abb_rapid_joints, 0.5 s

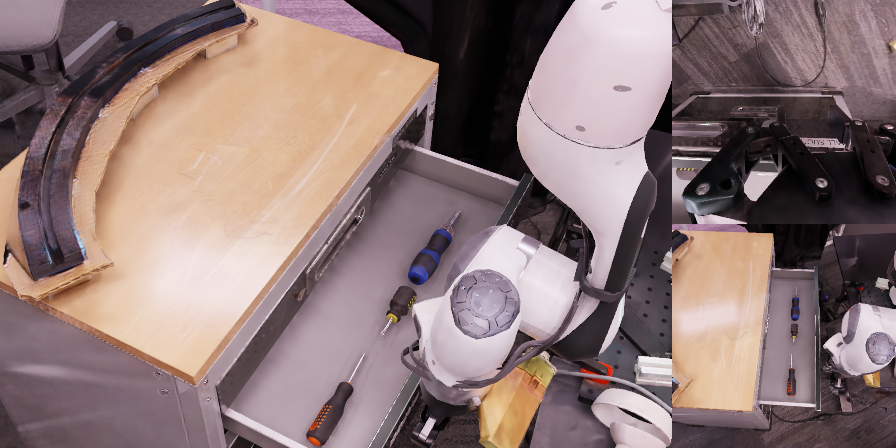R joints 53 30 -13 -145 -40 172 88, 315 258 -157, 12 -16 -98, 14 98 -14, 44. Camera 199 846 827, 28 -63 -72, -91 -41 0
MoveAbsJ [52.6,30.3,-13.1,-145.3,-39.8,172.5,87.9], vmax, fine, tool0;
g_MoveTo 44.0;

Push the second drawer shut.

MoveAbsJ [45.8,34.1,-11.2,-137.6,-39.2,170.1,80.2], vmax, fine, tool0;
g_MoveTo 43.8;
